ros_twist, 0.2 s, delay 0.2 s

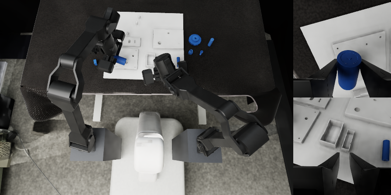R 326 -63 71, 67 18 -73, 26 -97 0, 15. L 372 142 74, 6 -7 -100, 96 -27 8, 30. Camera -46 -7 838, 29 1 -96, 1 -100 0

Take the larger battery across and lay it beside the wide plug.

right_twist: {linear: {x: 0.054, y: -0.115, z: -0.019}, angular: {x: -0.04, y: 0.21, z: -0.36}}
right_gripper: {position: 0.024}
left_twist: {linear: {x: 0.088, y: 0.178, z: -0.014}, angular: {x: -0.38, y: -0.03, z: 1.92}}
left_gripper: {position: 0.024}
